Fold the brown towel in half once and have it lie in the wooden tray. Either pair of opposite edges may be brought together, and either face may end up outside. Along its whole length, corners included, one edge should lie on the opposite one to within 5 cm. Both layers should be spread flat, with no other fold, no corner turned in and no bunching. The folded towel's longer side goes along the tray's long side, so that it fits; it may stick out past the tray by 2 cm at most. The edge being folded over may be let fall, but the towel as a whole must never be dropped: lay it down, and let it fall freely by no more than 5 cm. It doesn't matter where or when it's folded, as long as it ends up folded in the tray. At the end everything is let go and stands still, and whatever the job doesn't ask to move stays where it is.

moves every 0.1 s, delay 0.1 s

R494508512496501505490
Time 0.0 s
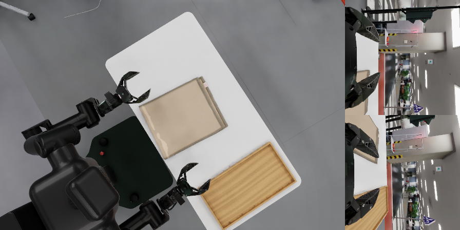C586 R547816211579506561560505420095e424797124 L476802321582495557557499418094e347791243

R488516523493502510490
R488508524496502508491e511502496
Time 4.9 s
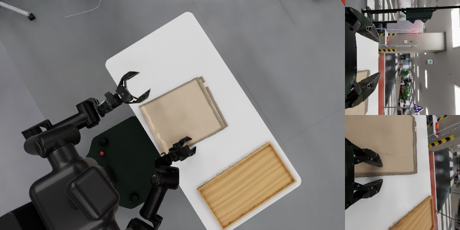C586 R532858240563570533546500411039e463805141 L476802321582495557557499418094e347791243

R501502498499500500466
R498503499499500500484
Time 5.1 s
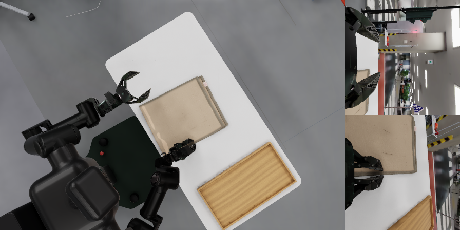C586 R533857240564570532545500411013e463804141 L476802321582495557557499418094e347791243

R498503500500500500491
R498503500500500501491
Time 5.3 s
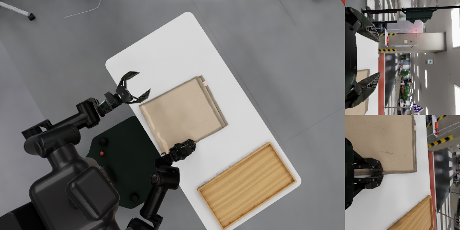C586 R533857240564570532545500411010e463804141 L476802321582495557557499418094e347791243

R498502499500500501491
R498502499
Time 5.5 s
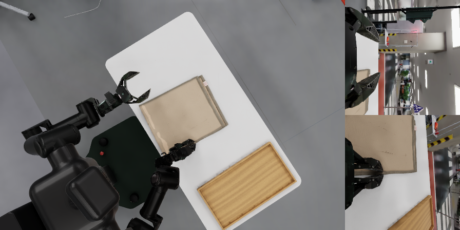C586 R533857240564570532545500411010e463805141 L476802321582495557557499418094e347791243

R498502499
R498502499
R498502499
R498502499
R498502499
R498502499
R498502499
R505480494499498500491
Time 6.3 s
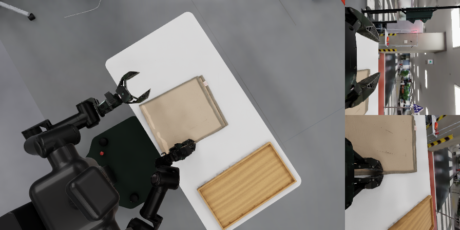C586 R533857240564570532545500411010e463804141 L476802321582495557557499418094e347791243

R512459489498497501491
R527444486
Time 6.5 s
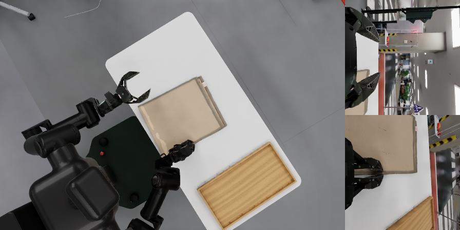C586 R533852237560573532548499412010e466804140 L476802321582495557557499418094e347791243

R534442486501499497491
R538449482501499497491e533489492
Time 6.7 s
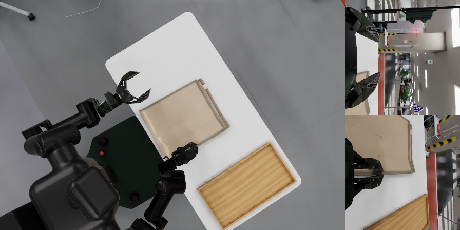C586 R538842234560573533549499413010e470803139 L476802321582495557557499418094e347791243

R542452480501499498491e536487491
R547456476
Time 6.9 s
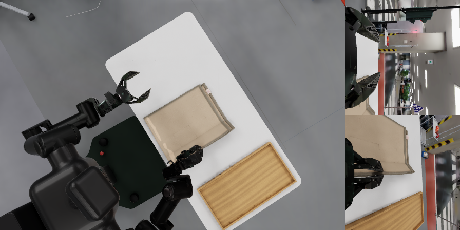C586 R545834230559573534551499414009e477800138 L476802321582495557557499418094e347791243

R548457477501500497491
R542467478
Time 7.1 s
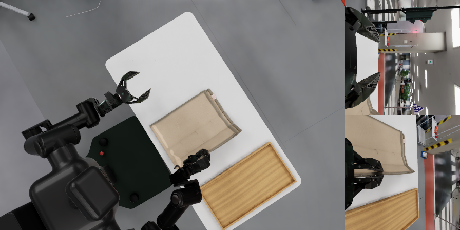C586 R551828227559573535552499414009e481798137 L476802321582495557557499418094e347791243

R536474480501500498491
R531478482
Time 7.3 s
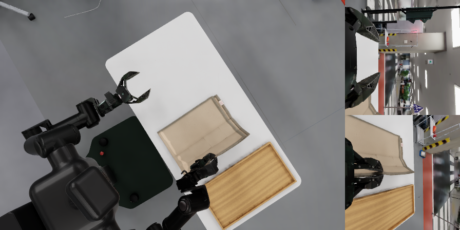C586 R559821222559572536553499415009e487795135 L476802321582495557557499418094e347791243

R523484487
R523486487e516485485
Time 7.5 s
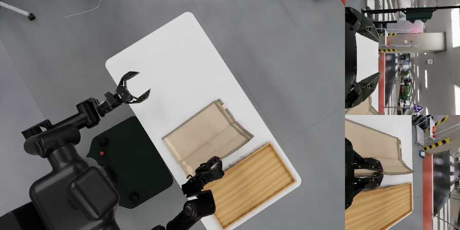C586 R565818219560572536552499415009e491792133 L476802321582495557557499418094e347791243

R525486483501499499491e519481480
R532483476
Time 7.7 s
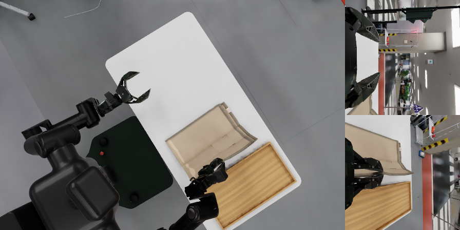C586 R567817217559572537553500415009e493790131 L476802321582495557557499418094e347791243

R521487485
R521489485
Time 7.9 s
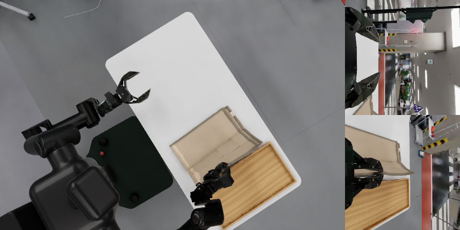C586 R573814212560572536553499415009e496787127 L476802321582495557557499418094e347791243

R524489482500499500491e513480482
R531487474e515476478
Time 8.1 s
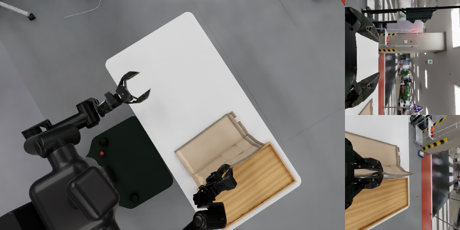C586 R575814210558572537554500416009e497785125 L476802321582495557557499418094e347791243

R522489483
R519492484
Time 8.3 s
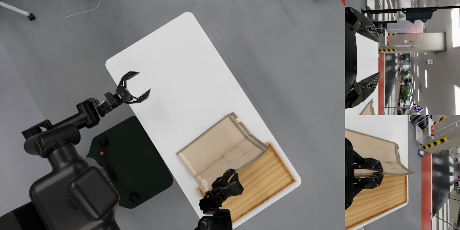C586 R581812204559572537554499416009e500780121 L476802321582495557557499418094e347791243

R523491480501499499491
R530488472
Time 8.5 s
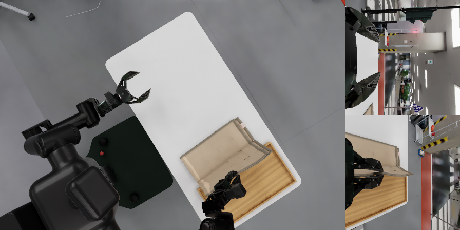C586 R585811201558572538555500417009e502777119 L476802321582495557557499418094e347791243

R521490481
R519491482
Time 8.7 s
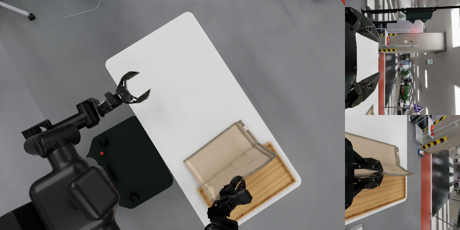C586 R589810196558572537555499416009e503774116 L476802321582495557557499418094e347791243

R521492478e504481483
R527490470499501498491e504477481
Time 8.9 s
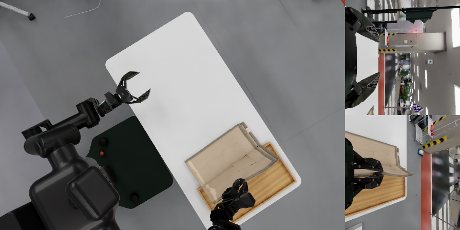C586 R593809192558572539555500417009e503771113 L476802321582495557557499418094e347791243

R518493480
R516494481498500497491
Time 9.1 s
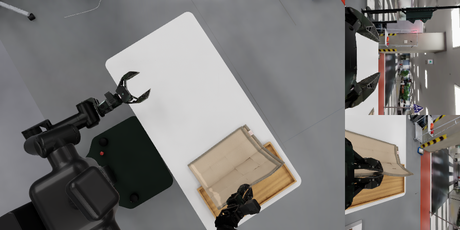C586 R597808187559572537555498416009e504768111 L476802321582495557557499418094e347791243

R519494477498499497491
R523492468497501497491
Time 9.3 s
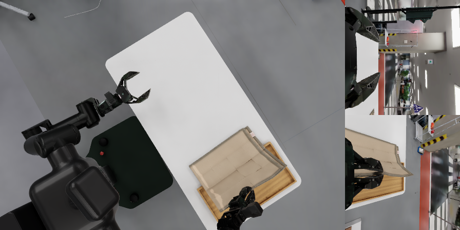C586 R600807183559572537556496417009e504765108 L476802321582495557557499418094e347791243

R515494481498501498491
R516493481498500497491
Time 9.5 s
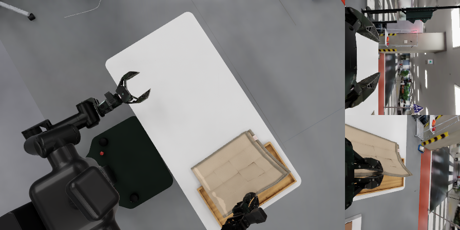C586 R603807177560572535555494417009e504762107 L476802321582495557557499418094e347791243

R519494477498500497491
R522493470497501497491
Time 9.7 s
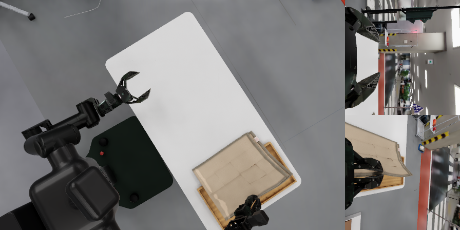C586 R607806173561572534555492417009e504760105 L476802321582495557557499418094e347791243

R514494481498500498491
R512494484498500497491
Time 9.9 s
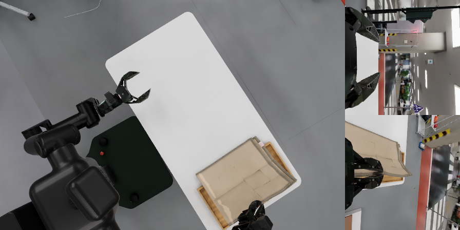C586 R609806169562572533555491417009e504758104 L476802321582495557557499418094e347791243

R512495486498500497491
R511497485
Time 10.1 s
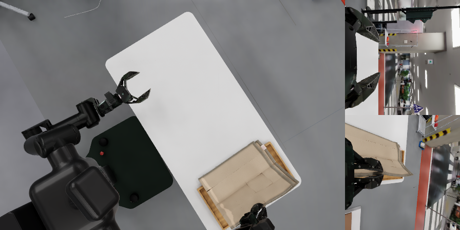C586 R612805165563571531555488417009e504757103 L476802321582495557557499418094e347791243

R509497489
R509495491499500498491
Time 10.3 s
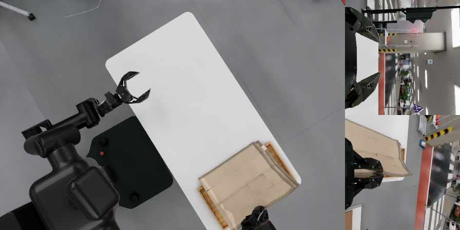C586 R612806163563571531555488417009e504756102 L476802321582495557557499418094e347791243

R507495493
R506495495
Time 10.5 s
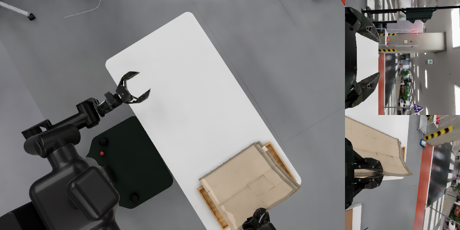C586 R614805161563571531555487418009e504755102 L476802321582495557557499418094e347791243

R507495494
R507495495499500498491
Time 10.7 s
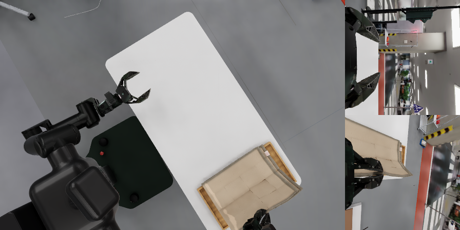C586 R615805159563571531555487418009e504754102 L476802321582495557557499418094e347791243

R506495495
R504496498
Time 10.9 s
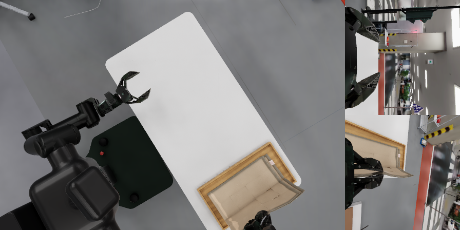C586 R615805158564571530555486418009e504754102 L476802321582495557557499418094e347791243

R503497499
R502497501
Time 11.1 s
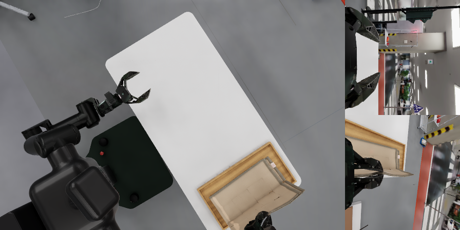C586 R616805158564571530555485417009e504754101 L476802321582495557557499418094e347791243

R502497502
R502497501
R502497502
R501497502
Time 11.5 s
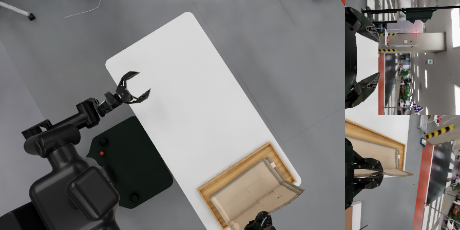C586 R616804158564571530555485418009e504754101 L476802321582495557557499418094e347791243

R501498501
hold
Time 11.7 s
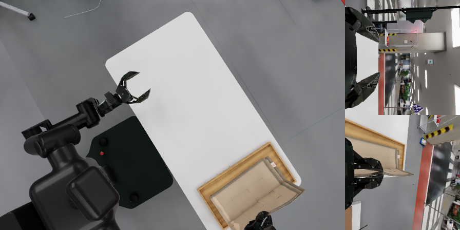C586 R616804158564571530555485418009e504754101 L476802321582495557557499418094e347791243

hold
hold
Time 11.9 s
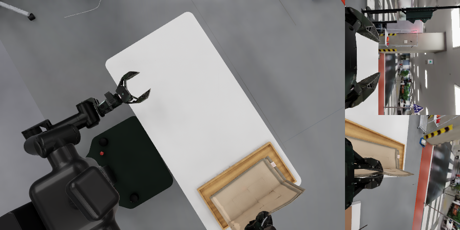C586 R616804158564571530555485418009e504754101 L476802321582495557557499418094e347791243

R495506507494500496491
R490513514488500492491
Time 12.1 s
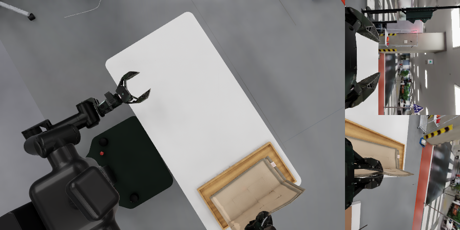C586 R617804158567569526553480418009e504755102 L476802321582495557557499418094e347791243

R484521522487499492491
R483522522486499492491
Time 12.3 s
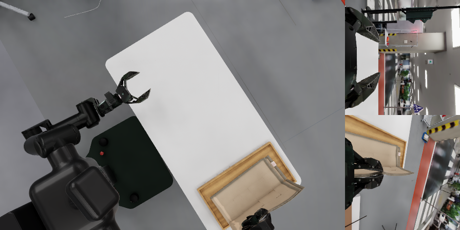C586 R615806161571567521552471419009e504757102 L476802321582495557557499418094e347791243

R482521523486499492491
R482521525486499492491
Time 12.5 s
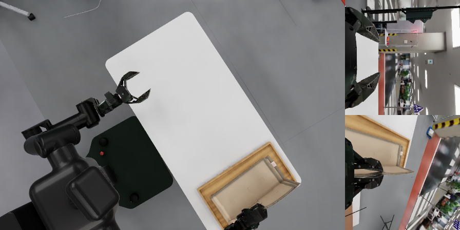C586 R612810165576563512548457424009e504762105 L476802321582495557557499418094e347791243

R481523527486499492491
R480523529486499493491
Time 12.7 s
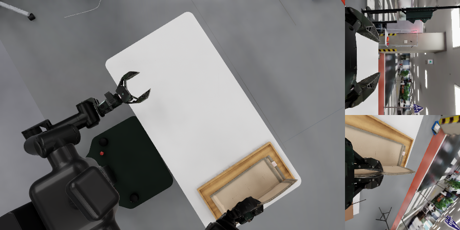C586 R609814170581559505545446429009e504767110 L476802321582495557557499418094e347791243

R480523529487498493491
R482522529487498492491
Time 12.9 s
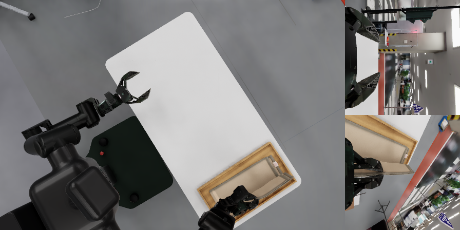C586 R605818175584554500541436435009e504772115 L476802321582495557557499418094e347791243

R487516518492499496491
R488519518493499497491
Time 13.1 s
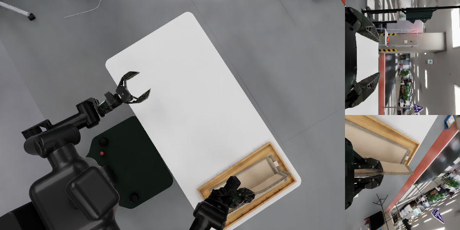C586 R602822180586552498540431440009e503775119 L476802321582495557557499418094e347791243

R491517514490501494491
R485525520491499496491
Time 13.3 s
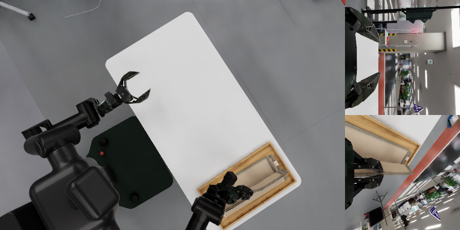C586 R601824182588546494536425445009e503778123 L476802321582495557557499418094e347791243

R491515511495499498491
R494511506496500498491
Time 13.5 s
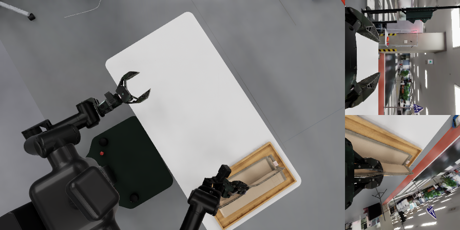C586 R598828185589545493535422448009e502781126 L476802321582495557557499418094e347791243

R496510506495501497491
R493514509496500498491
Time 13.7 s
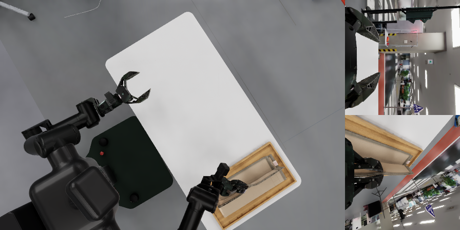C586 R598829186590542491532420450009e502782128 L476802321582495557557499418094e347791243

R495511506496500498491
R496508504497500499491
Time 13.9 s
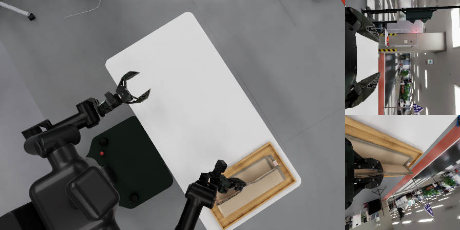C586 R597831188591540490531418452009e501783131 L476802321582495557557499418094e347791243

R496508504497500499491
R497507503497500498491
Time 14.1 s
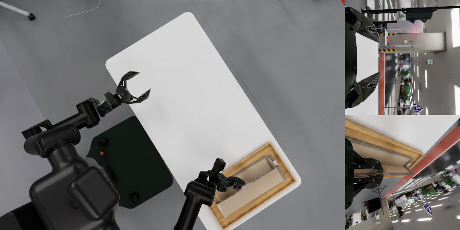C586 R597832189591539489530417454009e501784132 L476802321582495557557499418094e347791243

R496508504
R497507504497500499491
